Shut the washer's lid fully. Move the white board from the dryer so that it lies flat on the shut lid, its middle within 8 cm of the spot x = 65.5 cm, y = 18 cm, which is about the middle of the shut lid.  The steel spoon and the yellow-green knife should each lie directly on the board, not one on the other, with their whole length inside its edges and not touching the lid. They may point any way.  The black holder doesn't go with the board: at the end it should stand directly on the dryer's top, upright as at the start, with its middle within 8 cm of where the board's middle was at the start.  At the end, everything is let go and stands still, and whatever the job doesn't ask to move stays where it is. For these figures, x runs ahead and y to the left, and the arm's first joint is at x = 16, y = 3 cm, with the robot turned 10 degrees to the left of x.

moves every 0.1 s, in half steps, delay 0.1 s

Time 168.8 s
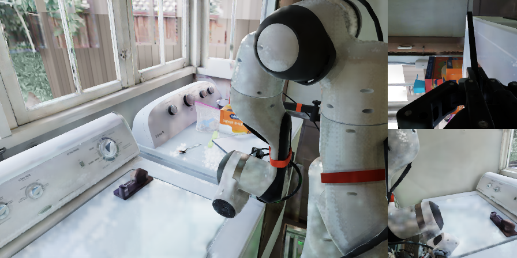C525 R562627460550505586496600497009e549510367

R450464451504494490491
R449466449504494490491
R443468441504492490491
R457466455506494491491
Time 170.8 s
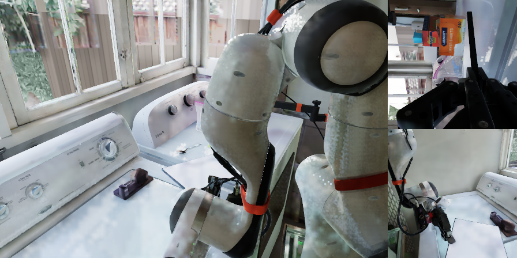C525 R519627420533510594498600490009e544510349

R447468456511496489491
R446470455511496489491
R439470448510496490491
R452468461510498490491
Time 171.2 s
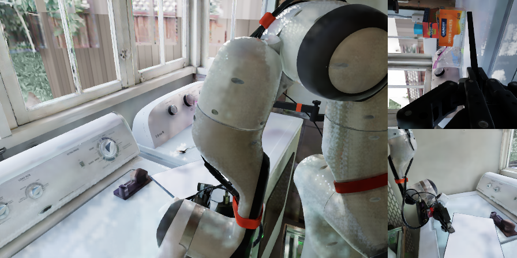C525 R511627412530510595499599490009e542512346

R447468456511498491491
R447468454513498490491
R439470445513498490491
R452470458513498490491
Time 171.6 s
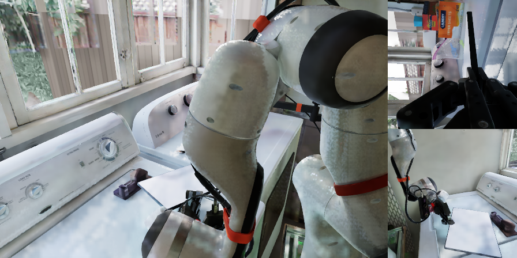C525 R503627404528510596500599489009e539513342

R447472454513498490491
R446472452510498490491
R440470444510498490491
R453470456511500491491
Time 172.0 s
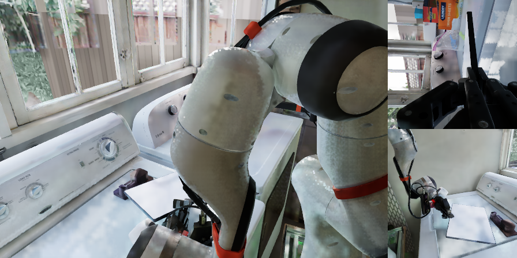C525 R494627396525511596501599489009e536515339

R450470454511500491491
R447472451511498491491
R439472442511498491491
R453472456511500491491
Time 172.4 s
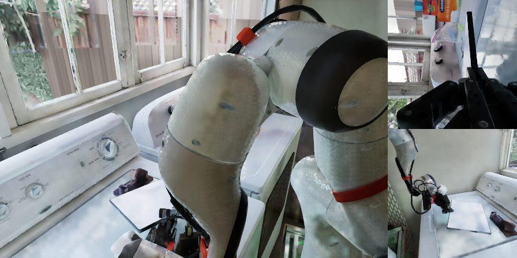C525 R486627387522511597501599488009e533518335

R452472452513500490491
R447472451513500490491
R440472444511500491491
R454474455511500491491
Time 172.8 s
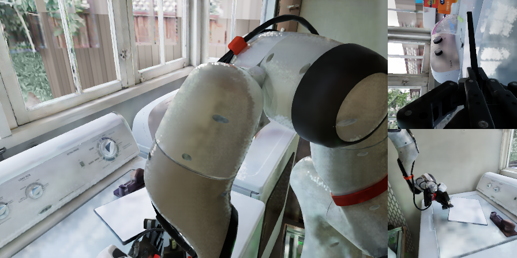C525 R478626379520511597502599488009e530521332

R459486459507500490491
R466496466506502486491
R469500472503502486491
R473500476504502487491
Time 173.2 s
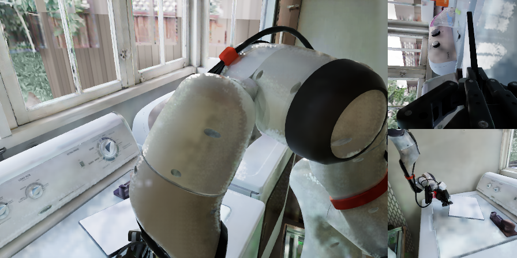C525 R472628373518513597505599486009e527524329

R483502486503502486491
R491504494503504486491
R499504501501504487491
R500504506500504489491
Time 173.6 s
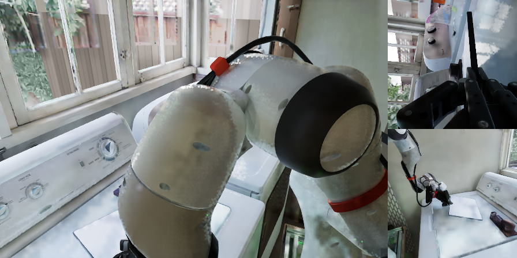C525 R469631370518514597509598484009e525526328

R500504506500502489491
R500506508499502487491
R500506508497502489491
R500502508499504490491
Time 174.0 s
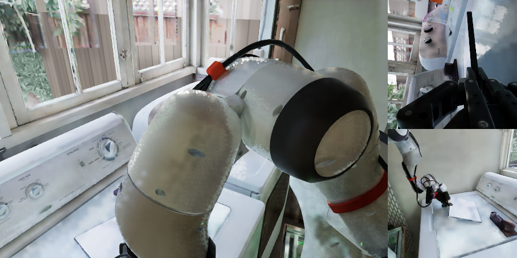C525 R469634369518516597512598482009e524527328

R500498508500504492491
R500498508501504493491
R500498508501502493491
R500498508501502493491
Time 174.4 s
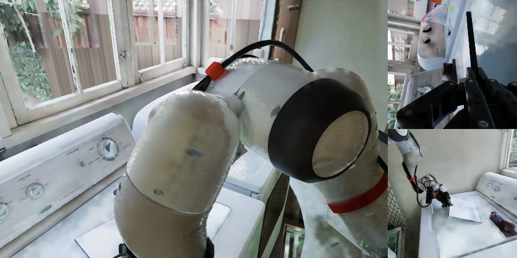C525 R469634370519516597513597481009e523527328

R501496507503502494491
R501494507
R501492504
R501492501
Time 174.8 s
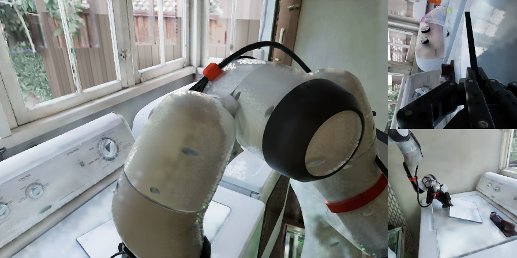C525 R469635371521517596515597480009e522528329

R500490500
R500490500
R500492500
R497492500
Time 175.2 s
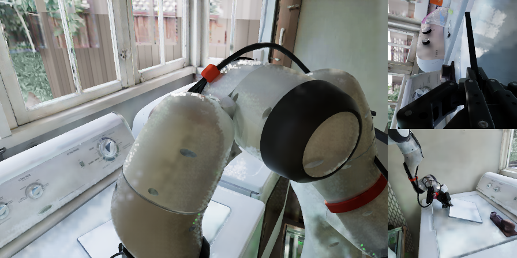C525 R470635371521515597516597481009e522528329

R497494500
R497494500
R497496500
hold
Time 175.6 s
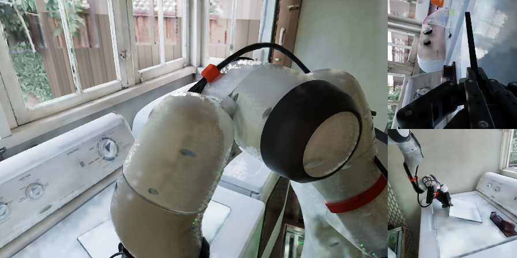C525 R470634371521515597515597482009e522528329

hold
R499504501490498493525
R499510501480498486525
R499520501469500478525
R499530501457500472516
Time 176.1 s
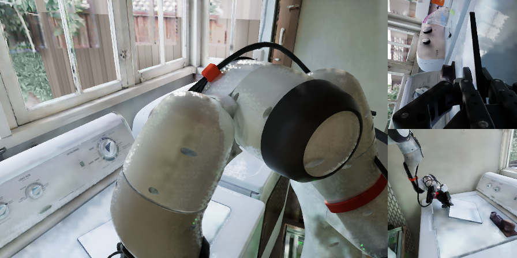C525 R469634370521517596521596479027e522527329

R514532489456502473506
R530532473459504476500
R545514454467502482500
R558496442474502489500
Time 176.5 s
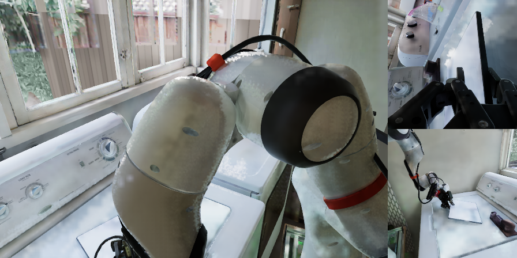C525 R469636369525527593532588465034e525525332

R549456459472500486500
R538418484467498482500
R516424527465496476500
R500448562463494475500
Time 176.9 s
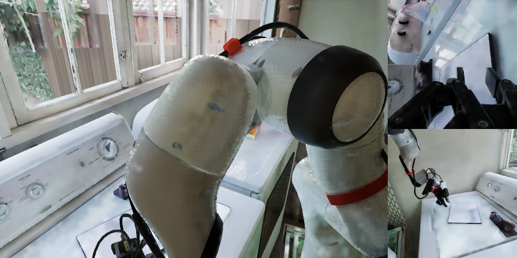C525 R472628364525534591539582458034e531520335

R493482581463494475500
R485512589463492478500
R476524589463488478500
R468526586466486478500
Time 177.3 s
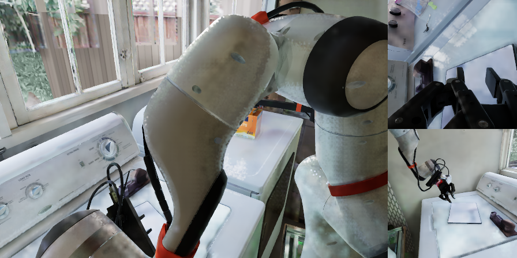C525 R469623376529543585550569448034e537515341

R464522585467484479500
R459520584467484479500
R454516584466484480500
R451514584467484482500
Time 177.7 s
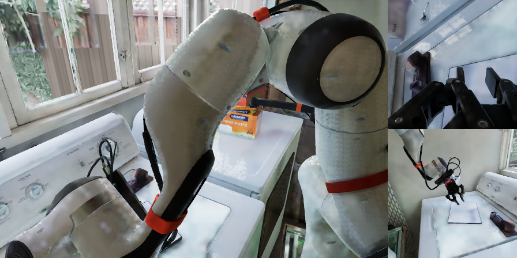C525 R465624390531551581560555442034e537514346

R447514585467484482500
R445516584467484482500
R443520584469484480500
R443524584469484480500
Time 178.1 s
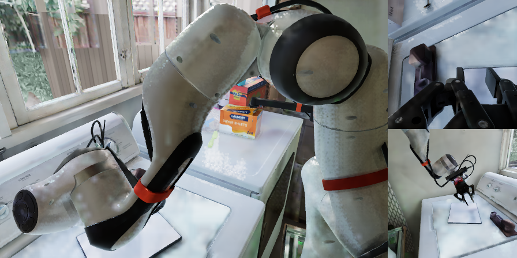C525 R459622403532557575569540440034e535515351

R441528582469484480500
R440530581466486480500
R440532578466488480500
R440532572467490482500
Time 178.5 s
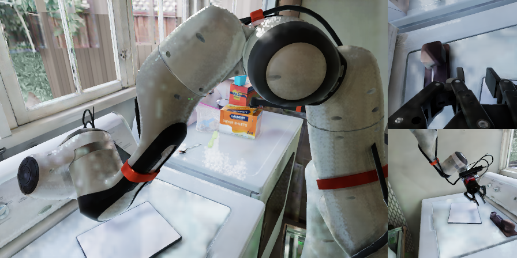C525 R453622417534562571577524441034e531517355

R448532553473492487500
R451532544474492492500
R456532536476494493500
R458528531477494494500
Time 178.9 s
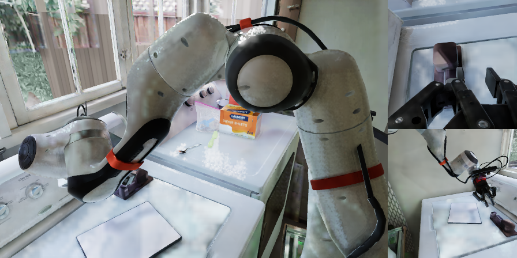C525 R449623425538565566581512443034e527521359

R462526530482494496500
R466526526483496497500
R472526520484498499500
R473524516484498499500
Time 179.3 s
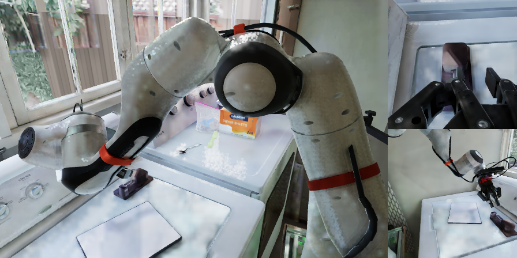C525 R446623430538567564583506444034e524523361

R475522514487498499500
R477522514487498499500
R479522513487500499500
R484522507489500500500
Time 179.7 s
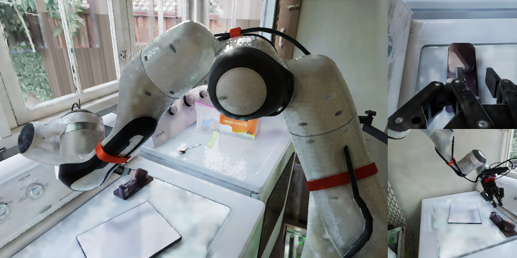C525 R444623433539568563584502446034e522525362

R486520503490502501500
R490520499490502501500
R490518496492502503500
R490518496492502503500
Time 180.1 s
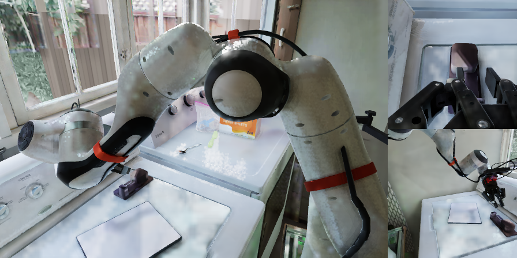C525 R443624433539568562584501446034e521526363

R491518497492502503500
R493516499493500501500
R493512501
R493508501
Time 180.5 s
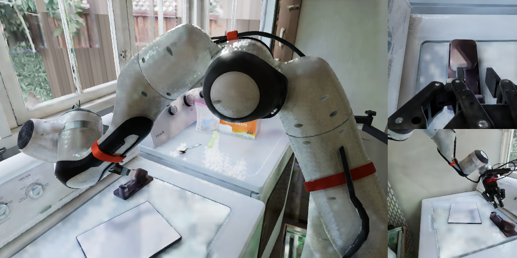C525 R443625433540570559583500445034e521526363

R493506501
R494502500
hold
hold
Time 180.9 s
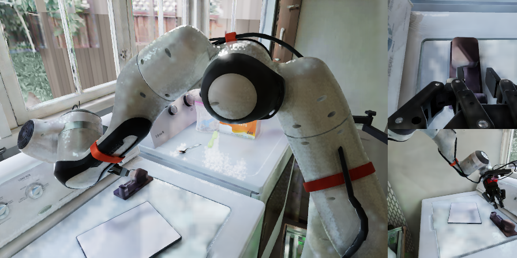C525 R442626433539571559584500445034e520527364

hold
hold
hold
R514520517501502501540
